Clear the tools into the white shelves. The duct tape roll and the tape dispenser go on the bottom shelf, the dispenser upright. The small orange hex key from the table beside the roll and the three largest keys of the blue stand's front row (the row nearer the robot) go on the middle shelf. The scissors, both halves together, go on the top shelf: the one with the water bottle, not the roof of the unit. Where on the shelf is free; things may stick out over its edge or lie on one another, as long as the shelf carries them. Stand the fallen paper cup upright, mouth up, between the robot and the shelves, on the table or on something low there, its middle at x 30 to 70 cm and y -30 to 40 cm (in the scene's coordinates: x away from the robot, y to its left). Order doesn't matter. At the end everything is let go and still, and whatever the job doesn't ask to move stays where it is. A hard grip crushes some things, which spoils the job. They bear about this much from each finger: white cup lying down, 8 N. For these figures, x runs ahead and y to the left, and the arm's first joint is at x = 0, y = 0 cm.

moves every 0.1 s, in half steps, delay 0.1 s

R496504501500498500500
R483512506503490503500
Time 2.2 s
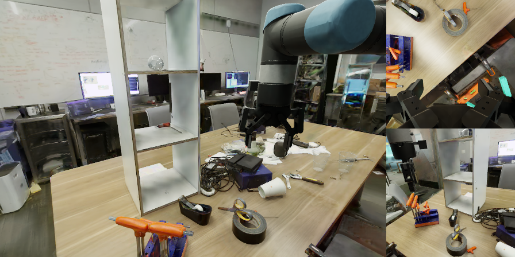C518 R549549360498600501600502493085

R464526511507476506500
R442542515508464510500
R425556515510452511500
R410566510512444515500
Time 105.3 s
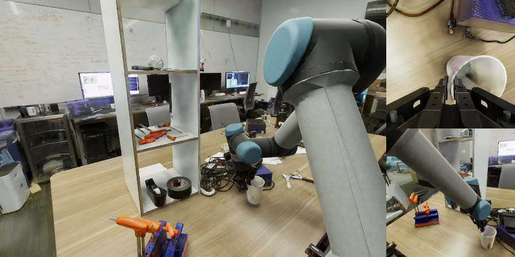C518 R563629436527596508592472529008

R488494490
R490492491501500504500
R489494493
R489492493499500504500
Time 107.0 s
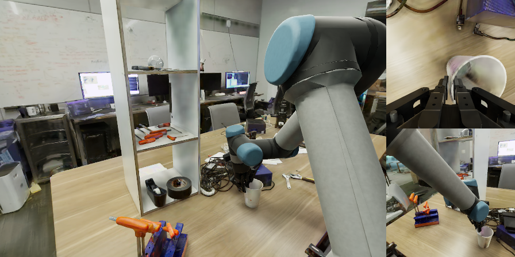C518 R560631434523597507593476529008

R498506501499500503500
R498506501
R498506501
hold
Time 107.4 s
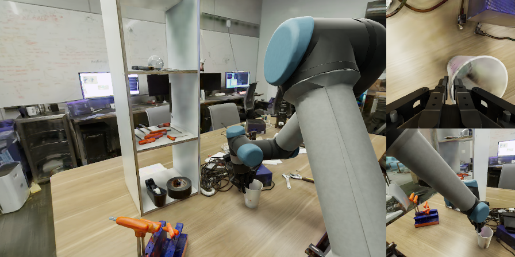C518 R560632434522597506593478529008

hold
hold
hold
hold
R500498500500500500516
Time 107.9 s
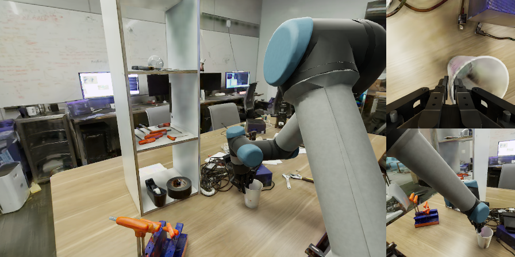C518 R560632434522597506593478529008

R500498500500500500516
R500498500500500500514
hold
R496474499
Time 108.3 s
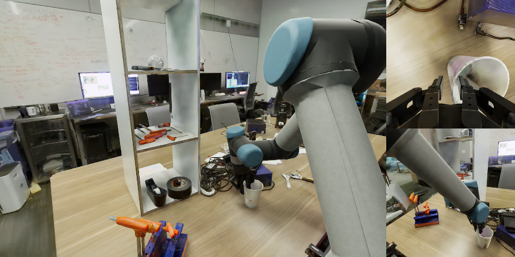C518 R560632434522597506593478529024

R489450498
R484418497
R484404497
R489382498
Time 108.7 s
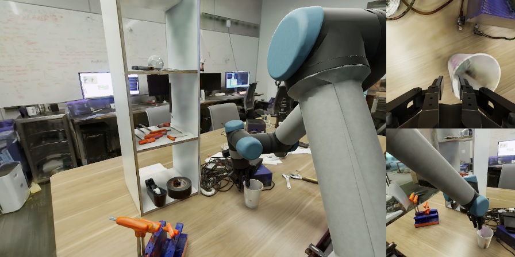C518 R558621433522597506593478529024

R490370497
R494410500
R496458501
R498494501
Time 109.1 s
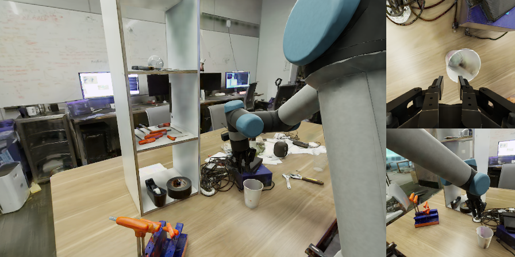C518 R557606433522597506593478529024

R498494501
R500496500
hold
hold
hold
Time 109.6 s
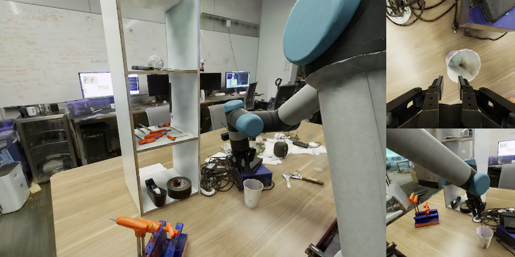C518 R557605433521597506593478529024

hold
hold
hold
hold
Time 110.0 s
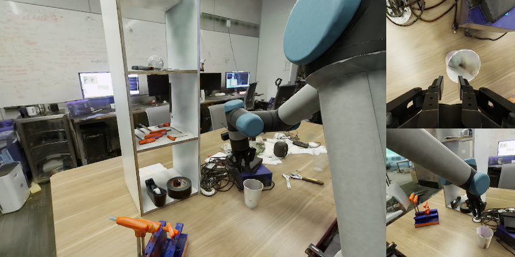C518 R557605433521597506593478529024

hold
hold
hold
hold
